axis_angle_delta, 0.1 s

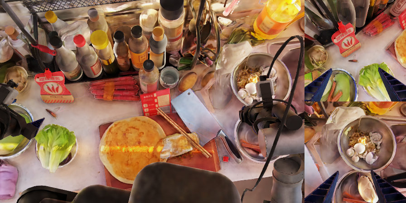R 395 -258 142, 53 6 -85, 30 -95 12, 72. L 242 417 199, 52 -22 -83, -38 -93 1, 103. Camera 137 27 1096, 21 4 -98, 18 -98 0

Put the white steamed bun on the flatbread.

right position: -1.2 -1.9 -1.3; rotation: -0.48 0.79 0.38 9.2; gripper: 7.1
